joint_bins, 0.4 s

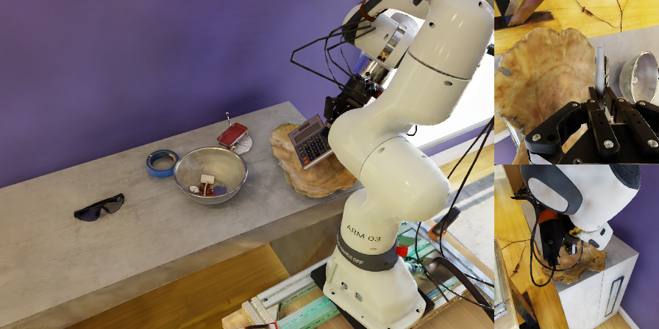R joints -94 21 50 -135 13 119 -35, 342 -187 157, -3 64 -77, 28 74 61, 17. Camera -431 562 1032, 62 -39 -68, -53 -85 0

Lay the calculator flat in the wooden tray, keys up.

140 147 113 133 117 140 129 0
